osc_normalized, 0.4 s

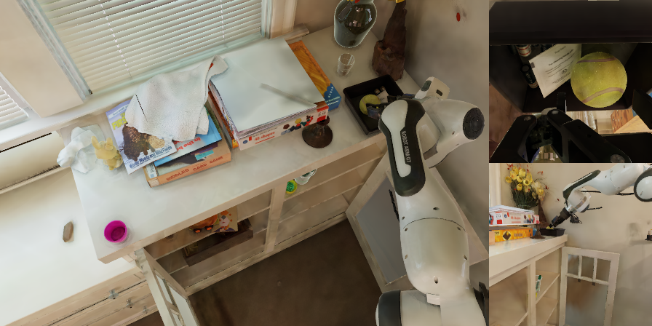R 890 -286 70, 71 8 -70, -12 99 -1, 70. Camera 353 269 979, 44 -11 -89, -25 -97 -1

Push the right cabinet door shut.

[-0.519, -0.300, -0.007, 0.000, 0.000, 0.000, -0.58]
